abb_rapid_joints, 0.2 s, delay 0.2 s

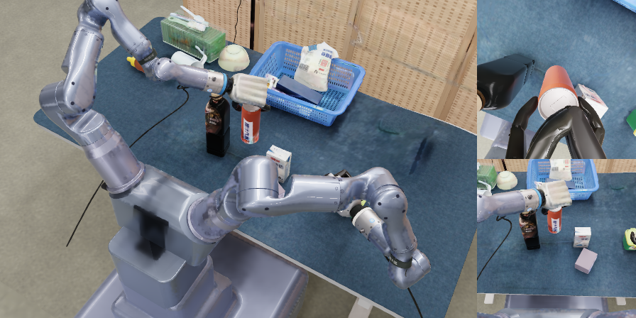R joints 34 -71 -38 -60 -110 112 -70, 330 -336 158, 71 0 -71, 1 100 0, 89, tips -37 80 129, -49 152 135, -46 76 90, -56 72 72, -63 75 50. L joints -81 -65 -21 -114 16 36 83, 406 1 204, 0 0 -100, 43 -90 0, 55, tips 26 89 121, 47 133 137, 39 78 83, 46 79 64, 56 80 46. Camera -506 -483 1207, 56 32 -77, 50 -87 0
T_ROB_R: MoveAbsJ [34.4,-70.5,-38.3,-59.5,-109.8,111.7,-70.4], vmax, fine, tool0;
T_ROB_R: g_MoveTo 88.7;
T_ROB_R: Set_thumb [-37.3,79.5,129.2];
T_ROB_R: Set_index [-49.0,151.7,135.0];
T_ROB_R: Set_middle [-45.8,75.6,89.7];
T_ROB_R: Set_ring [-55.9,72.1,72.0];
T_ROB_R: Set_little [-63.4,74.7,50.5];
T_ROB_L: MoveAbsJ [-80.6,-65.0,-21.0,-114.4,16.5,35.9,83.3], vmax, fine, tool0;
T_ROB_L: g_MoveTo 55.0;
T_ROB_L: Set_thumb [25.9,88.5,120.9];
T_ROB_L: Set_index [46.6,132.5,136.8];
T_ROB_L: Set_middle [38.6,78.3,82.5];
T_ROB_L: Set_ring [46.4,78.6,63.8];
T_ROB_L: Set_little [56.3,80.3,46.2];

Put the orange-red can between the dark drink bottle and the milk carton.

T_ROB_R: g_MoveTo 95.3;
T_ROB_R: Set_index [-49.0,151.2,135.1];
T_ROB_L: MoveAbsJ [-70.8,-70.9,-23.7,-111.9,32.8,27.3,83.3], vmax, fine, tool0;
T_ROB_L: g_MoveTo 9.1;
T_ROB_L: Set_thumb [26.0,88.5,121.0];
T_ROB_L: Set_index [46.6,132.3,136.8];
T_ROB_L: Set_ring [46.4,78.6,63.7];
